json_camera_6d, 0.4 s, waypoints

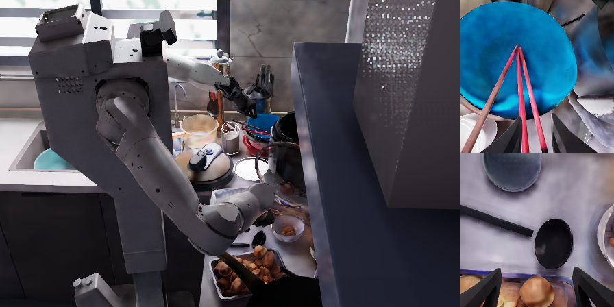R 88 265 1803, -9 60 80, 94 -20 26, 64. L 101 -169 2231, 54 56 63, 52 37 -77, 25. Camera 1356, 0 -83 -56
{"right": {"position": [0.088, 0.265, 1.803], "rotation": [-0.317, -0.775, 0.546, 0.944, -0.204, 0.259], "gripper": 0.064}, "left": {"position": [0.101, -0.169, 2.231], "rotation": [0.663, -0.743, 0.097, 0.523, 0.366, -0.769], "gripper": 0.025}}

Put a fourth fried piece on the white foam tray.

{"right": {"position": [0.111, 0.289, 1.762], "rotation": [-0.383, -0.743, 0.549, 0.918, -0.240, 0.317], "gripper": 0.066}, "left": {"position": [0.101, -0.169, 2.231], "rotation": [0.663, -0.742, 0.095, 0.522, 0.368, -0.770], "gripper": 0.026}}
